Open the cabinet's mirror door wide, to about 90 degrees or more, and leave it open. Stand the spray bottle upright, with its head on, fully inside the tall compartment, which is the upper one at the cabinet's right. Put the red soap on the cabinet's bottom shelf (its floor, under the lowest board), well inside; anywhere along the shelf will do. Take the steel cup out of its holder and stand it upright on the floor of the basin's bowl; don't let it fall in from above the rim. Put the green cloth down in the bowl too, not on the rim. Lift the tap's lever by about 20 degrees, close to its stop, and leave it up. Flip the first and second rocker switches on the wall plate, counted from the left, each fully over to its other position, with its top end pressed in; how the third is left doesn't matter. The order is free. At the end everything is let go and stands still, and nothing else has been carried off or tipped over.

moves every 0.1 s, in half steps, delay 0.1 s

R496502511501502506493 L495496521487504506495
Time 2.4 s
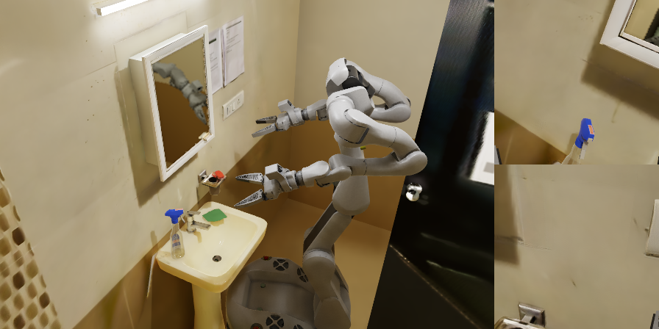C534 R511763711409539514515499599119e667719666 L490763585408537514502469595119e654720572

R489502522503506510493 L490492542472510514494
R486504528504506512489 L489494552466512517490e486506419
R484500531504506514493 L490494554466512515494e477516423
R484500531504508514490e492520511 L488492558464514515490
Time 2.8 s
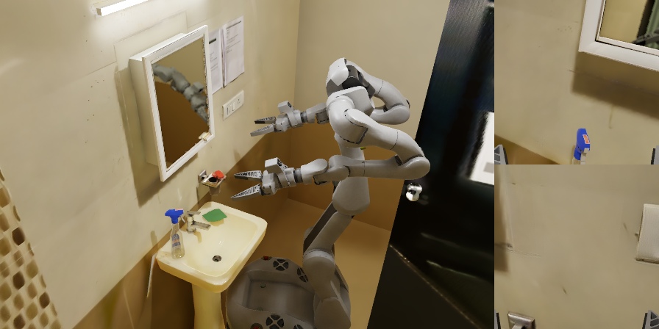C534 R509764715407533518518498598106e666721666 L488761592406531513509487599108e652721564

R486500530504508514493e492522513 L486490557464514517493
R486502526504506514489 L486490555466514519490
R484502529504506514493 L486488555466512519494
R484500529504506514490 L486488555466512517491
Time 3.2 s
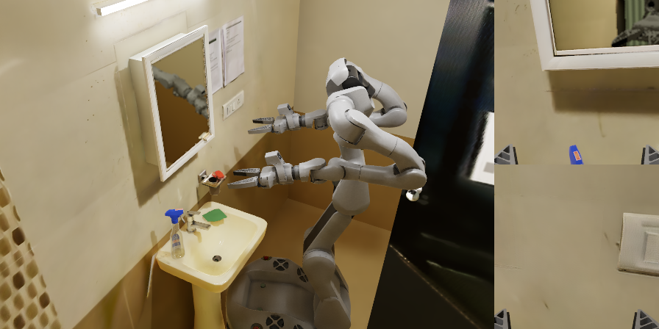C534 R507765720406526523523497597093e664724667 L486760601404524514517511598095e647726556

R484498531504506514493 L484488555466512517494
R487498532504508514489 L483492553466512517490
R487500532504508514493e482530513 L485492553466512517494
R484500531504506514490e480530517 L485492553466512517491
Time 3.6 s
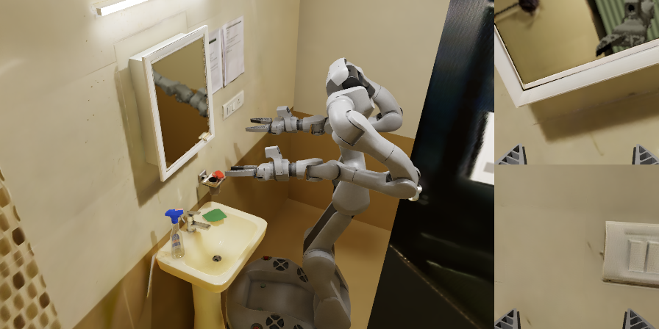C534 R504766727405516528528497596077e659730667 L482757613403515518523539589080e638735552

R484500529504506514493 L485492553466512517494
R484498531506508513489 L483492553464512517490
R484498531506508513493 L483490553464510517493
R484498531504506514490 L483492553466512517490
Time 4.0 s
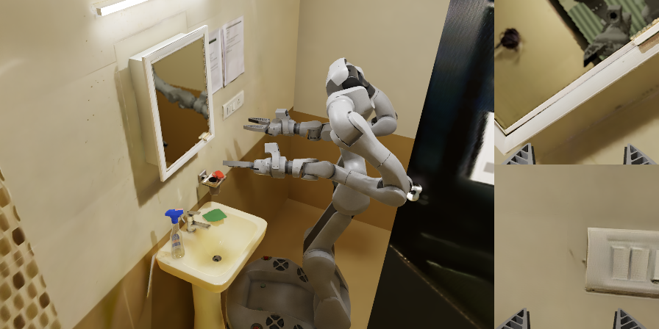C534 R502767731406508532532497595064e656735668 L480755622403509523523560577069e630741550

R487498532504506514493e472532514 L485492553466512517494
R487498532504506514489 L486492555466512517491
R484498531504506514493 L485492553466512517494
R485498533504508514490 L483492553464512517490
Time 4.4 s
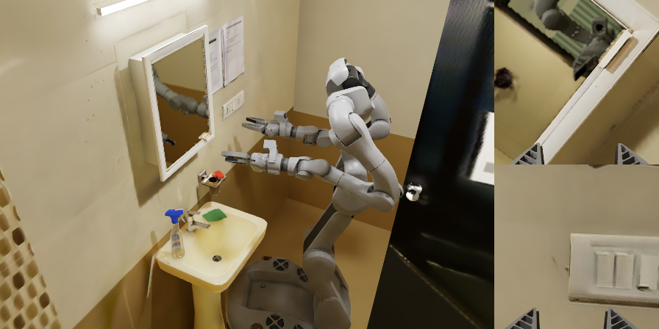C534 R499768738407498536536497593048e649742670 L476752634405503530520581555053e620748550

R485498533504508514493 L483494553464512515494
R484498531504508514489 L483492553466510517490
R486498530504506514493 L485490553466510517494
R488498528504506514490e460528516 L485492549468510515490
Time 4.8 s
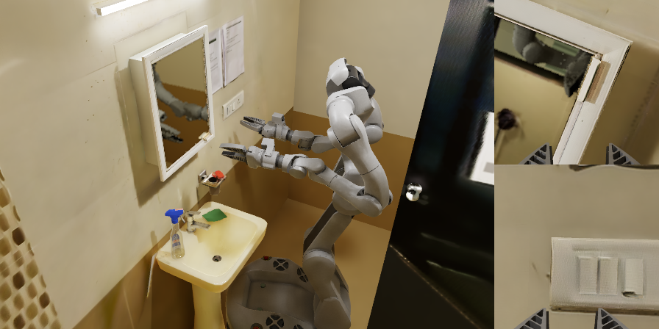C534 R496768744409489541541498591033e641747671 L473750645407500537513594532039e610752550

R487498524504506512493 L485492539474510514494
R489496520503504510500 L491494534479508511500
R492496511503502506500 L497498523487504506500
R496496511503502506493 L497498519491504505494
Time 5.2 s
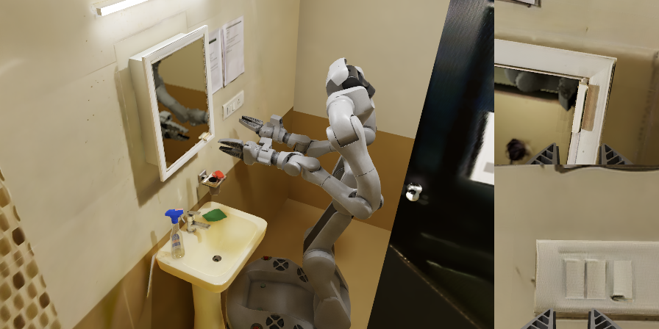C534 R494769748412483543544499590025e635752673 L471748652409499542506599515030e602755551

R496496511501502506493 L495498519489504506494
R496496511 L497498519489504506500
R496496511501502504500 L498500516490504503500
R497498510503504504500 L498500516490504503500
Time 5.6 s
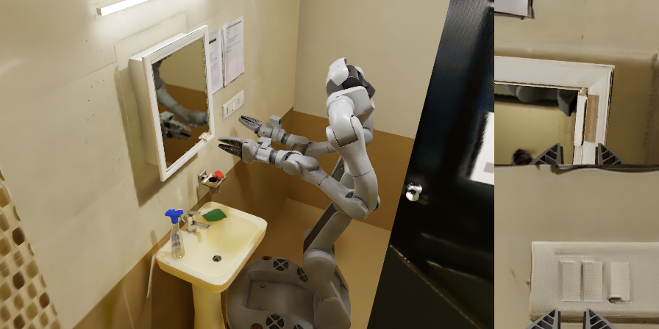C534 R493769749412480544545500589017e632753674 L470747655410499544503600508024e600756551

R497498510 L498500514491504505500
R497496508501502504500 L498500514493504505500
R497496508 L498502514492502503500
R499496506 L499502510
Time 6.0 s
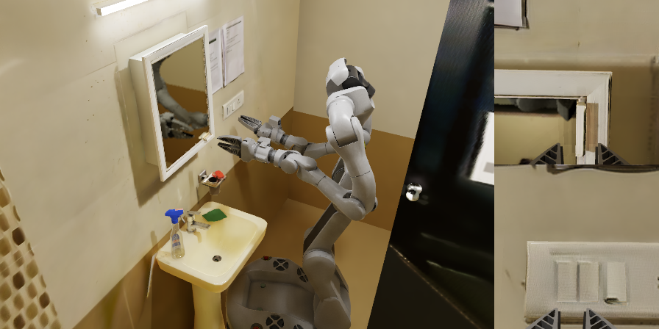C534 R493769750413478545546500589017e630754674 L470747657411499546500600503024e597756551

R501496504 L501500504
R501498504
R501498504
R501496504
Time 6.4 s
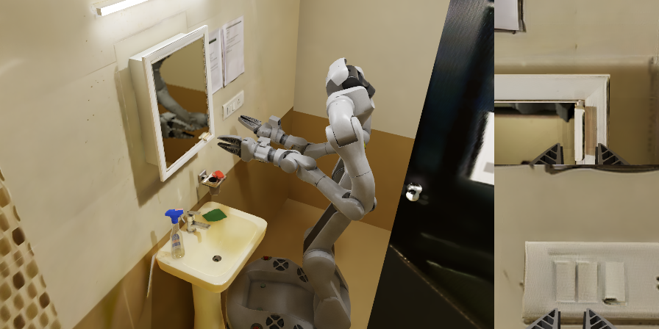C534 R493769751414478545546500589017e630754674 L469747658411499546500600501024e597757552

hold
hold
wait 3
R487482508505500507500 L480500513
R474464516508498513500 L457500526
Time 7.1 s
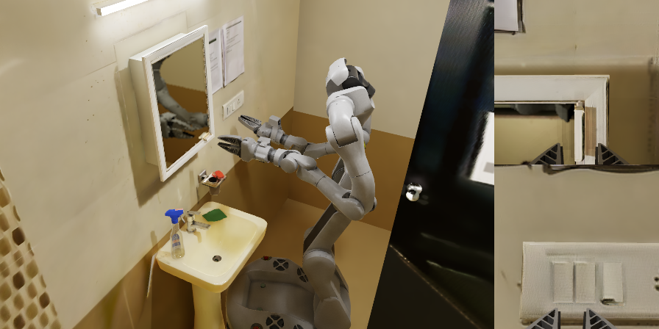C534 R493768752414477545547500588017e629755675 L469747658411499547500600501024e596757553

R466456517508498515500 L446498532
R468458515506498513500 L450496532
R477472509503498510500 L467498521
R481476509505498507500 L483500511502502500494
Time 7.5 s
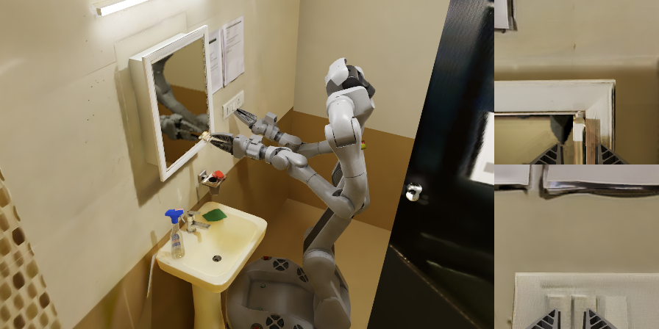C534 R487760755416467543546500589017e621758679 L460747664411499546499600500024e589760558

R483478509505500505500 L493502505502502498494
R485480508503500506500 L494502501500500500489
R487484506503500506500 L496502499500500500490
R491488505 L496502499502500500492
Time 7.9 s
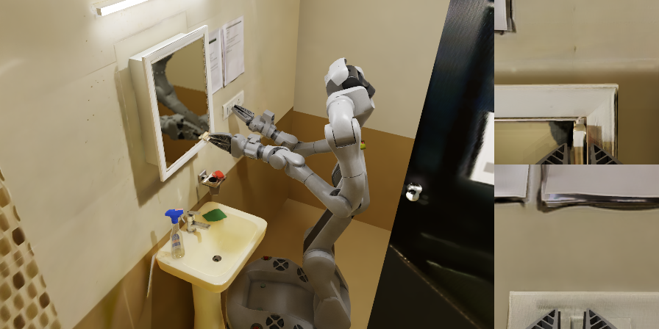C534 R484757756417463542546500589017e618760681 L459747665412499547500600501014e587760559

R490494503 L498500498502500500495
R500500500 L500500500500500500495
R500500500 L500500500500500500495
L500500500500500500504
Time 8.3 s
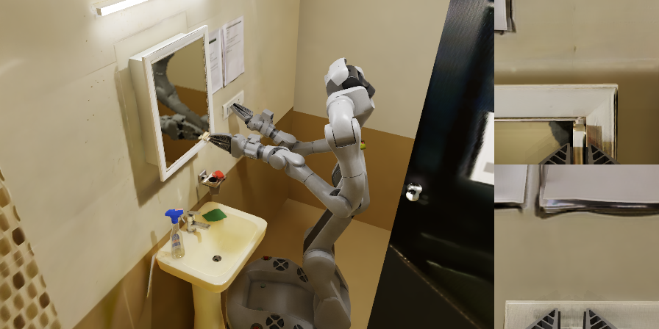C534 R483754757418461542546500589017e616760682 L459747665412499547500600501010e587760559

hold
R498506500
R494508501500502498500
R492508503
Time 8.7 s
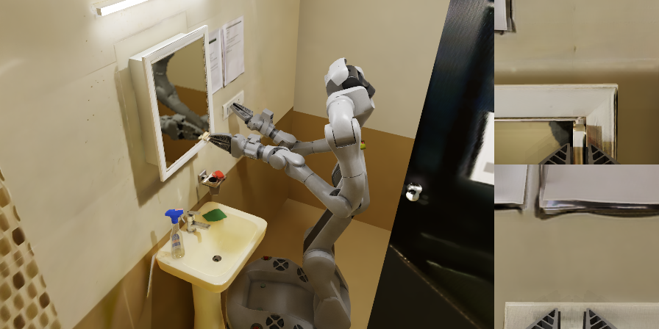C534 R483754757418461542546500589017e616760682 L459747665412499547500600501010e587760559

R492506503500504500500
R493506505
R492504503
R492500503500504500500
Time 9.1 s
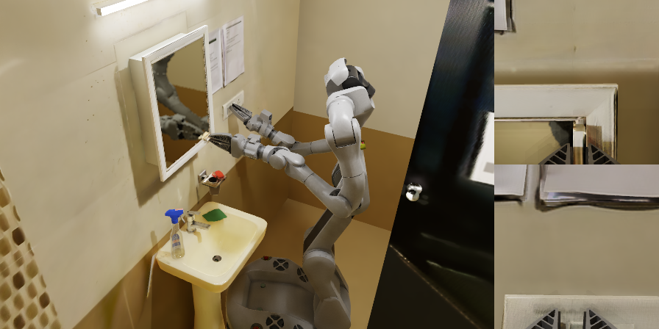C534 R482756758419461543547499588017e614760681 L459747665412499547500600501010e587760559

R493502505
R494502503
R496502503
R496502503
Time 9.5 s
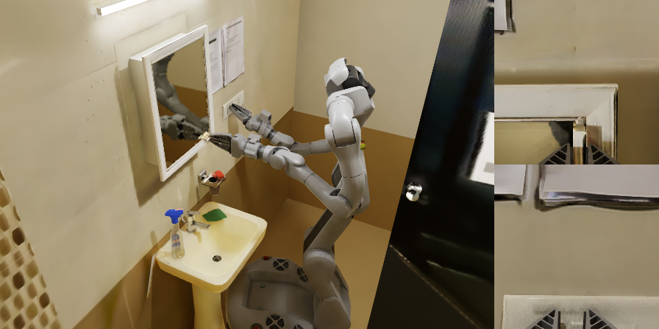C534 R481755758419461544548500588017e613760680 L459747665412499547500600501010e587760558

R494502503
R494502503
R496502503
R496502503
R496502503
R496502503
R494502503
R494502503
R496502503
R496502503
R517514489 L522500483500512500500
R539524474 L543500465502522500500
R538540458499496492500 L556500455500528500500
R523550448496492488500 L558502451498528500500
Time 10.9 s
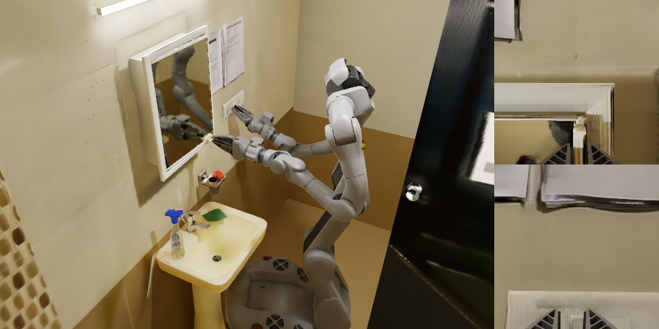C534 R485758756419461544548499588017e615760679 L464747661417499556500600502010e588755548

R510552444496490486500 L553502448498528500500
R502556443498490484500 L551502446498528500500
R502556443498488484500 L546502443498528500500
R502554445496488484500 L544502443498526502500
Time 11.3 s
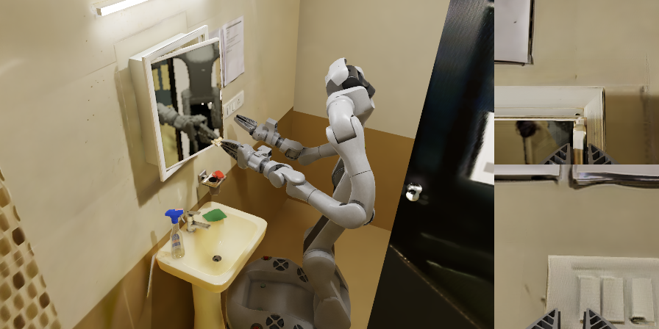C534 R487768745413470540543497590017e622757676 L474747652431500572501600502010e589740525

R502554445496488484495 L540502440498526502500
R502554445496490484495 L537502438500526500500
R502556443498490484500 L533502437500526500500
R502556443498488486500 L529502437500524500500
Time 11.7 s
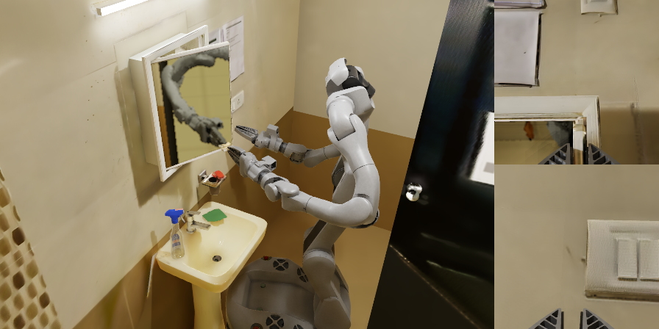C534 R488776737409478535536496593012e627756674 L481747642444500583500600500010e588723513

R502554445496488486500 L525502434500520498500
R502556445496488484500 L522502432502518498500
R502556443496488484500 L518502433502516498500
R502554443498488484500 L514502431500514498500
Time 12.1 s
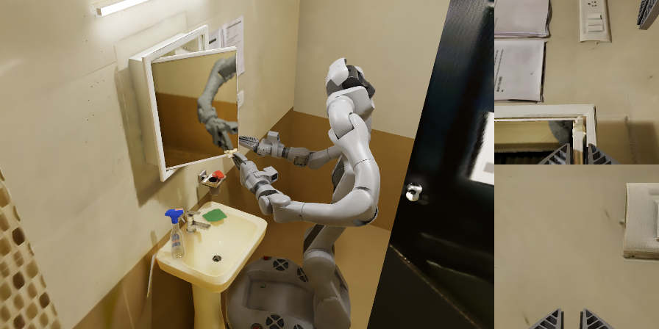C534 R488788725404489527528495596012e631754673 L487747628459500591500600500010e585710507

R502554443498488484500 L510502430500508498500
R502554443498490484500 L506500430500506500500
R502554443498490484500 L502500429
R502552445496488484500 L499500427
